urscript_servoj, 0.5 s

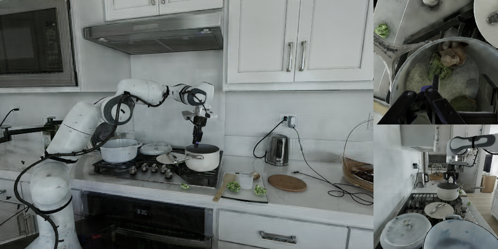R joints 1 31 0 -64 8 88 26, 676 57 184, -14 15 -98, 44 89 8, 54. Camera 52 -815 476, 54 83 -16, 84 -55 -1
servoj([0.0210, 0.5398, 0.0062, -1.1159, 0.1419, 1.5353, 0.4583])
rq_move(96)

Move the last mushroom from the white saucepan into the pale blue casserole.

servoj([0.0004, 0.5337, 0.0163, -1.3048, 0.2254, 1.6633, 0.4145])
